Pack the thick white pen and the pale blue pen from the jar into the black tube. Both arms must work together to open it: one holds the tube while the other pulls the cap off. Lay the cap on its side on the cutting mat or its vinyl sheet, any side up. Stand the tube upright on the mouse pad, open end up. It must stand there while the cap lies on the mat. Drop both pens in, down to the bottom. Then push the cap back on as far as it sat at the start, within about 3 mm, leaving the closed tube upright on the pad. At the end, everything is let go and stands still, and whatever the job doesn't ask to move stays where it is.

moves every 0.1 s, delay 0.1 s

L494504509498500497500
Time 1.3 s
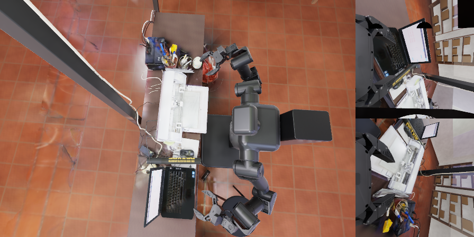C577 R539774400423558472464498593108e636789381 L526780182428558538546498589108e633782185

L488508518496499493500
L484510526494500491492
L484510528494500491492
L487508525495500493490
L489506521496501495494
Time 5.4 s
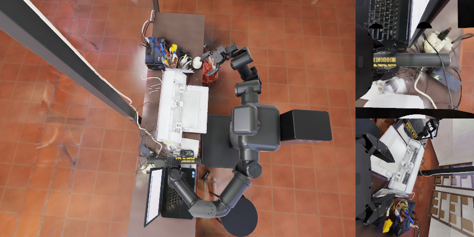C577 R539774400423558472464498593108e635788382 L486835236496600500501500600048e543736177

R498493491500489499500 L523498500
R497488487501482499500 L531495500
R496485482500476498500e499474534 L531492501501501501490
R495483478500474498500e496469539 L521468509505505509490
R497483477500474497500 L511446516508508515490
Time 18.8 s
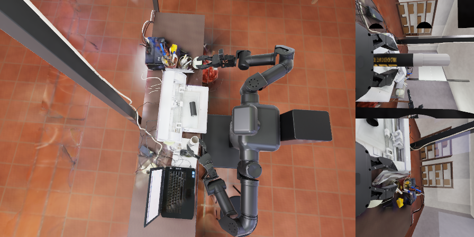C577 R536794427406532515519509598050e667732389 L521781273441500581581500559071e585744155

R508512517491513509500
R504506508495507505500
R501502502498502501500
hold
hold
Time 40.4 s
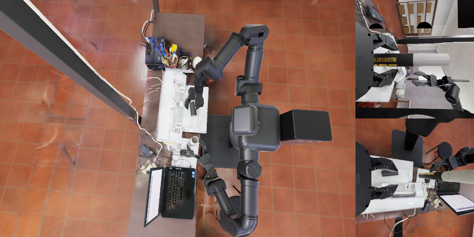C577 R523774328494596472400494500053e587676395 L521781273441500581581500559071e585744155

R513559528513496497513
R513560526513496497509e467510495
R514558524513496497512e464512493
R514555521512495497509
R513544517509496497509
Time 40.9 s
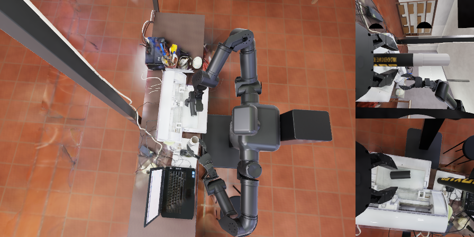C577 R527802341497600494400497492070e574679392 L521781273441500581581500559071e585744155

R511534514507498497505
R506518508504499498500
R502506503
hold
hold
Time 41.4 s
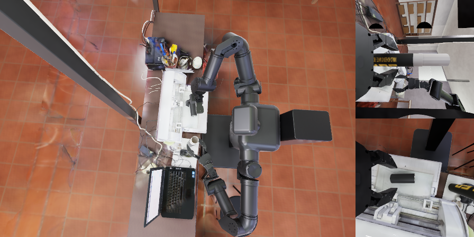C577 R530811344500600500401500490075e565682388 L521781273441500581581500559071e585744155

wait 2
R499514500
R499527500
R503536500500500499493
R503539500500500499493
R504533500500500499488
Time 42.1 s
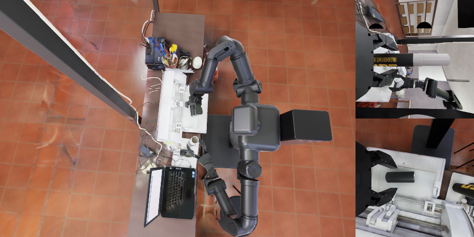C577 R528823344499600500401499490070e558688387 L521781273441500581581500559071e585744155

R504525500500500499491e485521502
R502513500500500499460e493514503
R501505500500500499460
R499501500500500500460
R500501500500500500460
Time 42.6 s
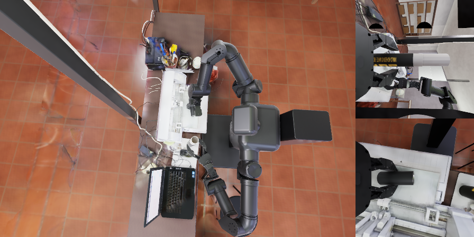C577 R529830344500600500401500489048e553694387 L521781273441500581581500559071e585744155

R500501500500500500460
R500501500500500500460
R500489500
R500477500
R497457498498501501490
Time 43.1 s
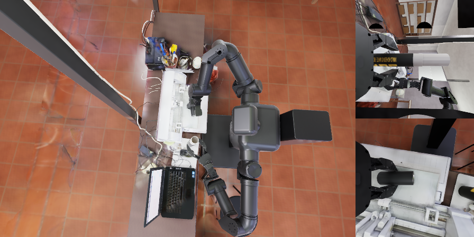C577 R530826344501600500401501489048e558692390 L521781273441500581581500559071e585744155

R497445496496501502490
R494437488486501503490e561492543
R494436479478502503490e570516557
R492435474472504503490
R493435472471504503490
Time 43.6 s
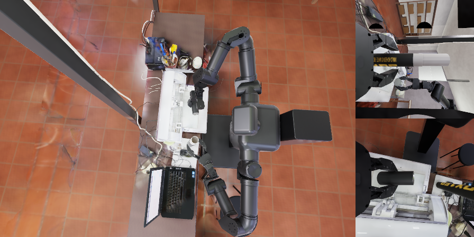C577 R530796337501596473400499491048e581695406 L521781273441500581581500559071e585744155

R492435473470504503490
R493435473470504503490e534574530
R493434471470504503490e514602522
R493433468470503503490
R493434465470503503490
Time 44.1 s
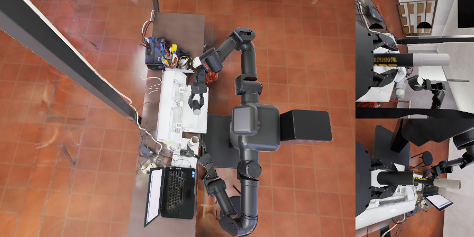C577 R528765322496570429400495500048e597727420 L521781273441500581581500559071e585744155

R495439464472503502490e486552492
R496444461474503501490e481542491
R498445455474501501490
R498450453476501501490 L500500499500500500460
R498454450477501500490 L500500499500500500460
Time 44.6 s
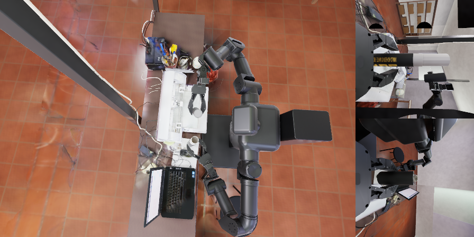C577 R525736302490530405400496509048e588750415 L521781273442500581581500558063e585744155

R501461447480500500490 L499500499500500500460
R502466447482500500490 L499500500500500500460
R503475453487499500490 L500500500500500500460
R503484460492498500490e465524468 L500500500500500500460
R501491464495498500490e468519469
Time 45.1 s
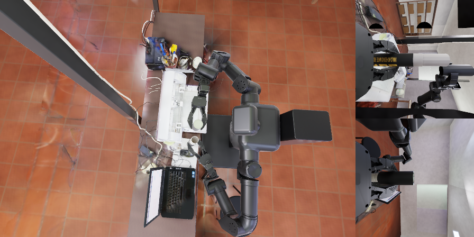C577 R524722278488504401401499512048e572764403 L521781273442500581581500558048e585744155

R500494466496499500490
R500498468
R500499469
R500499482
R502499494
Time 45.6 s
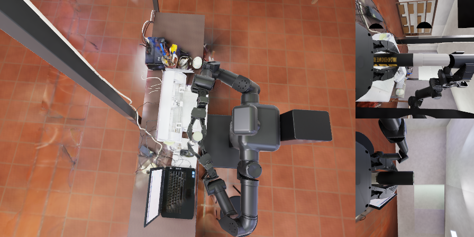C577 R523721264489500401401500511048e561769392 L521781273442500581581500558048e585744155

hold
hold
R499505499
R497510499
R499512499
R500511500
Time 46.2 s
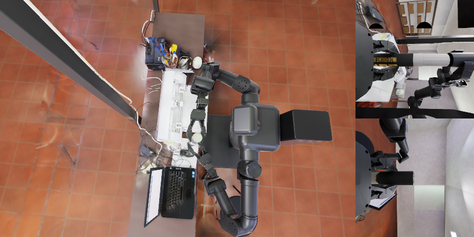C577 R522724264489500401401499511048e561770391 L521781273442500581581500558048e585744155

R501511500
R501512500
R500507500
R500502500
hold
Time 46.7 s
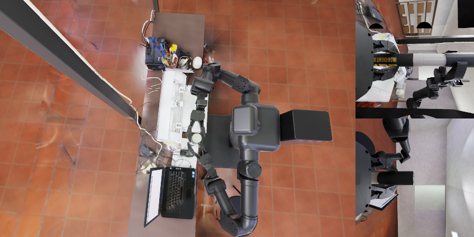C577 R522728264489500401401500511048e565773392 L521781273442500581581500558048e585744155

hold
R500512500
R500524500
R500535500
R500537500
R500537500
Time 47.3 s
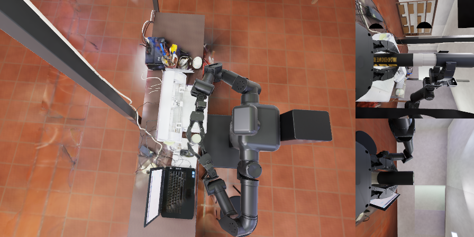C577 R522738264489500401401498511048e571777393 L521781273442500581581500558048e585744155

R500537500e524517498
R500530500e519515496
R500522500
R500516500
R500514500
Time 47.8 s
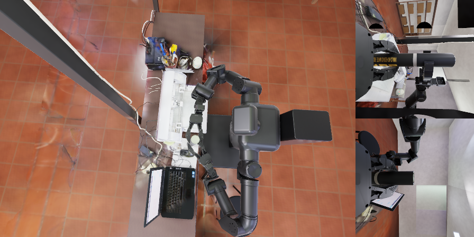C577 R523751264489500401401499511048e579782393 L521781273442500581581500558048e585744155

R500509500
R500507500
R500503500
R500503500
R500503500
R500503500
R500503500
R500503500
R500502500
R500502500
R500503500
R500502500
R500502500
R500501500500500499532 L500500500500500500532
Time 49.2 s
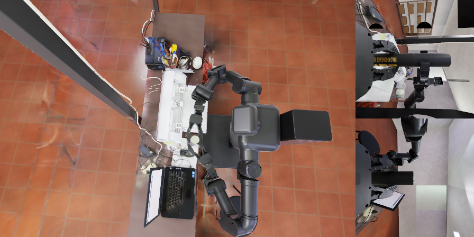C577 R523753264489500401401499511048e581783393 L521781273442500581581500558048e585744155

R500499500500500499532 L500500500500500500532
R500498500500500500529 L500500500500500500529
R500495500500500501512 L500500500500500500514
R501495510 L508500490
R502494519 L516500479
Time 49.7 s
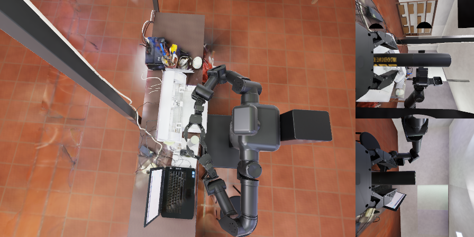C577 R523754265489501401401501511079e583782395 L522781271442500582582500558079e590743155

R503495529 L521501469
R504495535 L524501464
R503496537 L521501467
R503497537e529485519 L518502471
R503497532e526489513 L510501484
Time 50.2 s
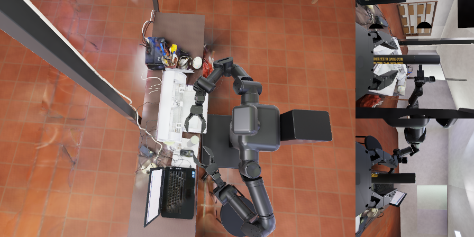C577 R525754282490501401401500510079e592775405 L534781256442500581581500558080e614741156

R502496527 L502502494
R502496514
R500497504
R500496500
R500495500
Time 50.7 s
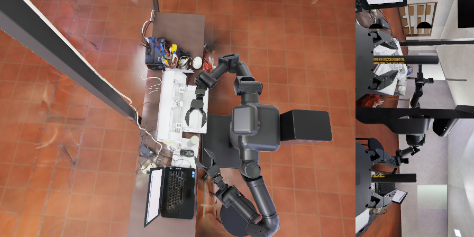C577 R525754288489501401401500511079e599771408 L534781254441500581581500559080e618739156

R500495500
R500495500
R500496500
R500497500
R500498500
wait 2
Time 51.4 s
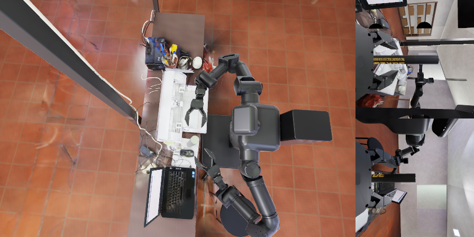C577 R525753288489501401401500511079e599771408 L534781254441500581581500559080e618739156

hold
hold
hold
hold
hold
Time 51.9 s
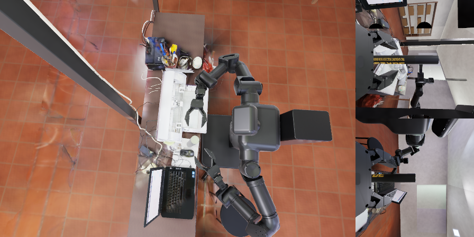C577 R525753288489501401401500511079e599771408 L534781254441500581581500559080e618739156

hold
hold
hold
hold
hold
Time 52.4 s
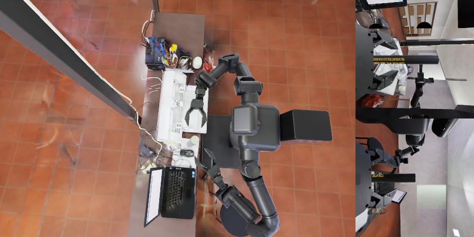C577 R525753288489501401401500511079e599771408 L534781254441500581581500559080e618739156

done
